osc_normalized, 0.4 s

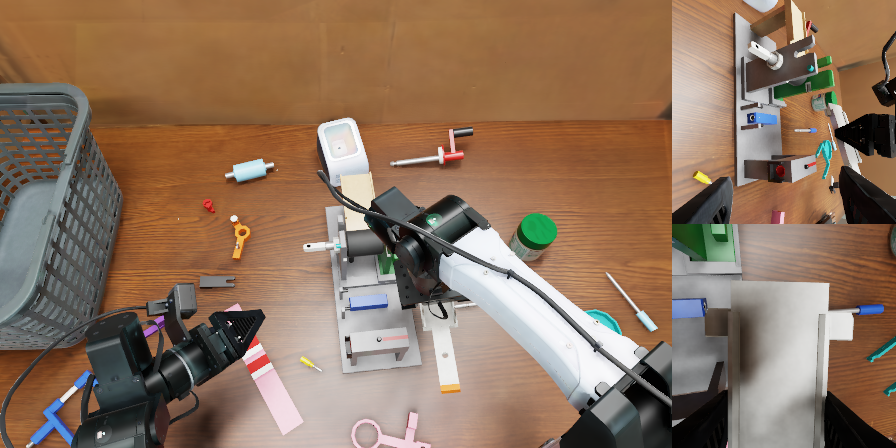R 278 -115 171, 13 -23 -97, 5 -97 23, 52. L 219 170 203, 62 -64 -45, 4 -54 84, 60. Camera 20 36 866, 48 0 -88, -2 -100 -1

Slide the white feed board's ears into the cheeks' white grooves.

[-0.021, 0.277, -0.041, 0.158, -0.093, 0.069, 0.15, 0.000, 0.000, 0.000, 0.000, 0.000, 0.000, -0.21]
